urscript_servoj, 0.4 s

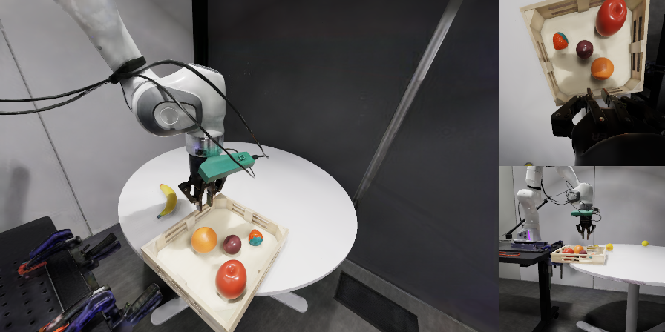R joints 0 13 -13 -140 7 152 -98, 467 -112 121, -1 0 -100, -99 17 1, 27. Camera 194 -423 476, 74 48 -47, 59 -80 11
servoj([0.0082, 0.2303, -0.2290, -2.4514, 0.1141, 2.6611, -1.7039])
rq_move(173)

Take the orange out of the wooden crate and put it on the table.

servoj([-0.1010, 0.2489, -0.2084, -2.5171, 0.1525, 2.7501, -1.9476])
rq_move(3)
